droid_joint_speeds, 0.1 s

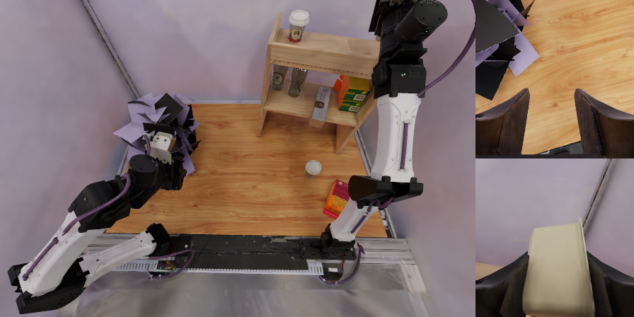R joints -3 106 140 -16 10 -19, 495 -368 597, 93 -22 29, -30 -92 26, 50. L joints -46 43 68 -60 -26 -18, 180 212 294, 83 -23 -52, -26 -97 1, 47. Camera -114 13 855, 51 2 -86, 2 -100 -1

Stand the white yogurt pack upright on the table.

[0.18, -0.26, 0.05, -0.54, 0.16, -0.13, 0.58, 0.00, 0.00, 0.00, 0.00, 0.00, 0.00, 0.48]
